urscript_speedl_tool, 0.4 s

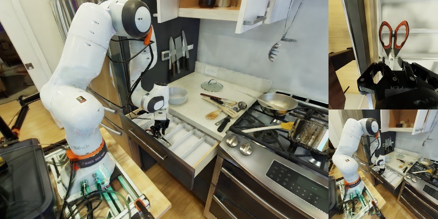R -47 715 738, -7 100 -7, 72 9 69, 50. Camera 627, -2 58 82, 100 3 0

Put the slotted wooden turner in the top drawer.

speedl(in_tool([-0.012, 0.000, -0.064, 0.00, 0.00, 0.00]), a=5)
rq_move(108)
